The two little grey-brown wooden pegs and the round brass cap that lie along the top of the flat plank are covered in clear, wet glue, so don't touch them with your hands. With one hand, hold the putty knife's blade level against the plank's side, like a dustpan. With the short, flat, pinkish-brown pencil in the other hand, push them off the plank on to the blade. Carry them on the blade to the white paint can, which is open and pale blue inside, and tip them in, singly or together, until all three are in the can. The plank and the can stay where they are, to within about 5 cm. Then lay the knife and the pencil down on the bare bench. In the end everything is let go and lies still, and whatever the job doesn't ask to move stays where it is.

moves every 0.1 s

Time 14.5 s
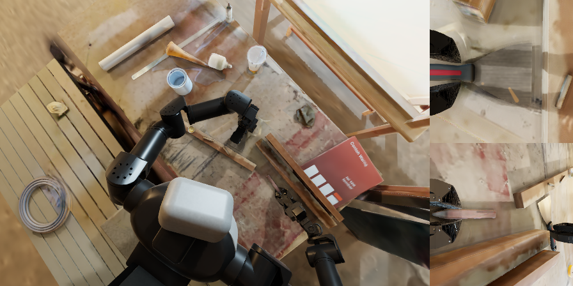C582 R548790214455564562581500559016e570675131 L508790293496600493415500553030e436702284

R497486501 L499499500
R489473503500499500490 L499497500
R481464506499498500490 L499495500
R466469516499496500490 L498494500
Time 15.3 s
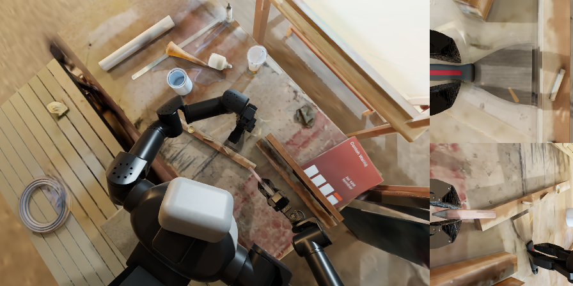C582 R525777226452567556576501565016e573670132 L506788293495600494415500553030e433702285

R446494540502494500490 L494498501e491497506
R446495539502494501490 L493498501e491496506
R446498537501494501490e474558513 L492497504
R451501533501495500490e473554517 L494497503
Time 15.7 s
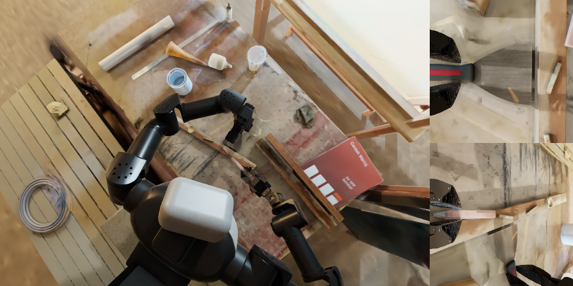C582 R501778241447568550569500572016e564693136 L503787294496600493415500553030e430702287

R457501530501496500490 L495498501
R470502520501497500490 L497499500
R480501513 L498499500
R492503505 L499498500
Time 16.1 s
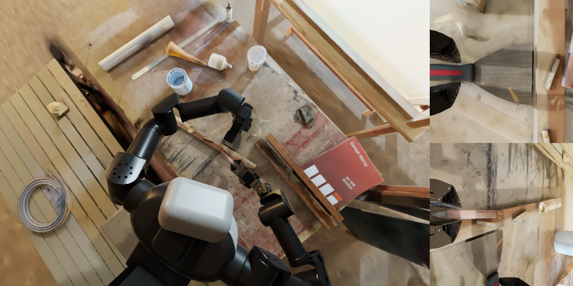C582 R490779248446568550567499574016e558704142 L502787294495600494415500553030e428702287

R497500502
hold
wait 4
R502503499500499500490 L499499499
R503506497 L498499497
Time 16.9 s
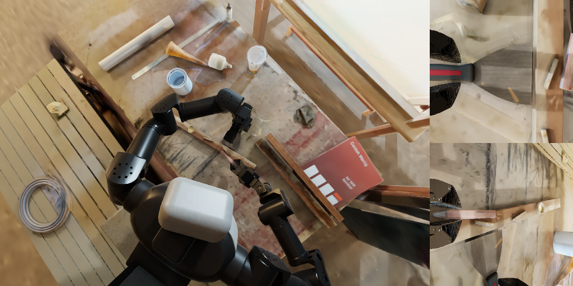C582 R490780249445567550567499575016e557705143 L501786293496600493415500553030e427702288

R503507497 L498500496
R501506499 L498500496
R502503503499499501490 L499500498
R504501508499498501490 L499500499
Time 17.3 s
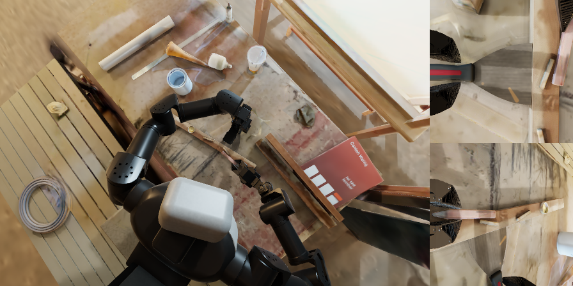C582 R491782248445568548566500575016e557705143 L501786292496600493415500553030e426702287

R509500514500495500490
R511499517501493500490
R513499518501494499490
R512500517500494499490
